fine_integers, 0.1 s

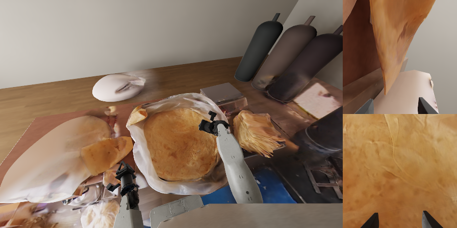R 519 -275 134, 59 1 -80, -43 -84 -33, 38. L 428 270 68, 93 22 -29, 23 26 94, 38. Base. Head -15 50. Camera 172 42 773, 62 -17 -77, -26 -97 0
51861,-27502,13371,-27074,7916,-8871,3800,42754,26958,6795,10849,17030,10689,3838,0,0,0,-2618,8733

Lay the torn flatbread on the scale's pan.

51862,-27478,13367,-27065,7907,-8866,3882,43117,27182,6356,10846,17053,10748,3923,-11,-22,-3,-2618,8733
